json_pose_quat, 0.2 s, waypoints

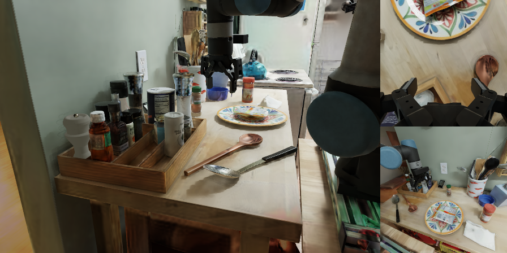R 416 -117 149, -2 -8 -100, -95 31 0, 85. Camera 128 645 311, 44 -84 -34, -89 -46 0
{"arm": {"position": [0.416, -0.117, 0.149], "rotation": [0.031, 0.588, -0.808, 0.025], "gripper": 0.085}}

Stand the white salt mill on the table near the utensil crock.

{"arm": {"position": [0.419, -0.120, 0.153], "rotation": [0.026, 0.587, -0.809, 0.023]}}
